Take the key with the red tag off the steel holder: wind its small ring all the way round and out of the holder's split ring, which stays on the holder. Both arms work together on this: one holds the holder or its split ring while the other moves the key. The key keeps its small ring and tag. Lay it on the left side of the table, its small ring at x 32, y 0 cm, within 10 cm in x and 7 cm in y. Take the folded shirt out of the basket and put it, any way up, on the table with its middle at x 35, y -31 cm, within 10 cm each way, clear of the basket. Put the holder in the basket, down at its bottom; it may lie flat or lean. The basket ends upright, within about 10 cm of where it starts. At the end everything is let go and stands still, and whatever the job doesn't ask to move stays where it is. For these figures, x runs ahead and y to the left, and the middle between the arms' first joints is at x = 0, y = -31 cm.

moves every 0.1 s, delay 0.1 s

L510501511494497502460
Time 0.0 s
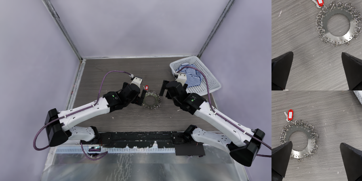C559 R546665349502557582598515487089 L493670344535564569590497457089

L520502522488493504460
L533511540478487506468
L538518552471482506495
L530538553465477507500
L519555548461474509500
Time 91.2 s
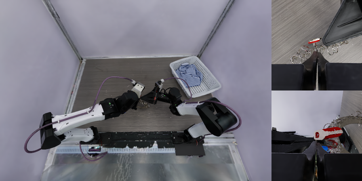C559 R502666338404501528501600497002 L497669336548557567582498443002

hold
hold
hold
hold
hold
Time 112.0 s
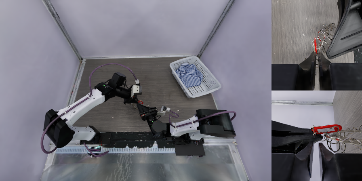C559 R498667327470501595503600500011 L499669331584555493496494400006

R519499514500518501500 L494500517504488503495
R512500511500511500500 L494502516504490504495
R506500509500507499500 L493502514504491504495
R503501507500505499500 L493501514505492504495
R501502506500504498500 L494500512504493503495
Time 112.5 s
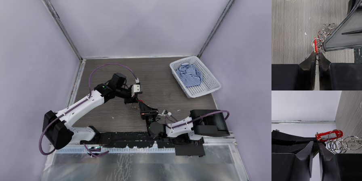C559 R502665329488500599499600500011 L499669333583555499503494400006

R499502504500502498500 L495499510504495502495
R499502503 L496500507503496501495
R499501502 L498500505
L498501503
L499501502
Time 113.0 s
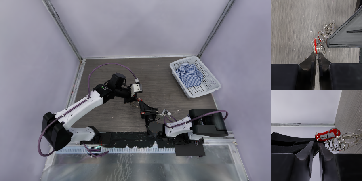C559 R503665330491500600500600500011 L498668335582557505508498400006

R498501499
R498502499
R498502499
R499502499
hold
hold
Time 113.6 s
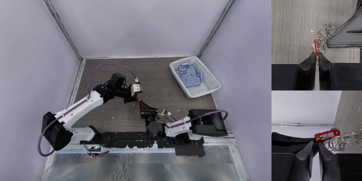C559 R502666331491500600500600500011 L498668335582557506508498400006

hold
R499501501
R499502502
R499502504
R498501506
R498500507
R498500506
R497500504
R498499502
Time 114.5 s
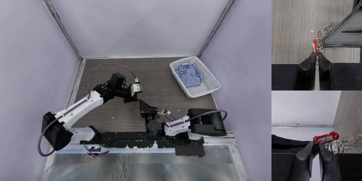C559 R503667333491500600501600500011 L498668335582557506508498400006

R498499501
R498499501
R498499501
R499499501
hold
